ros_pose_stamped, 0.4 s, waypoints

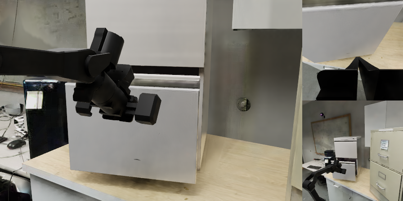R 394 55 259, 80 12 -59, 14 -99 -1, 0. Camera -174 -348 462, 83 50 -23, 52 -86 0
pose: {position: {x: 0.3941, y: 0.0548, z: 0.2589}, orientation: {x: -0.890, y: -0.063, z: -0.451, w: 0.036}}
gripper: {position: 0.0000}

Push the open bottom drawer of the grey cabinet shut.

pose: {position: {x: 0.4600, y: 0.1102, z: 0.2306}, orientation: {x: -0.850, y: -0.112, z: -0.511, w: 0.070}}
